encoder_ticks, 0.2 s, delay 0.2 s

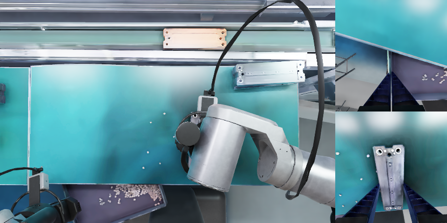R joints -44 -31 59 -106 -47 94 -12, 247 -75 16, 0 0 -100, -10 -100 0, 54. L joints 17 60 -38 -127 25 68 21, 69 285 -47, -1 1 -100, 32 -95 -1, 5. Camera 302 -1 704, 4 1 -100, 0 -100 -1
1545,1695,2717,843,1513,3115,1911,54,2241,2732,1614,603,2334,2819,2286,5

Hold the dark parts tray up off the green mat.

1496,1730,2756,879,1499,3100,1955,14,2162,2631,1555,595,2284,2927,2281,0
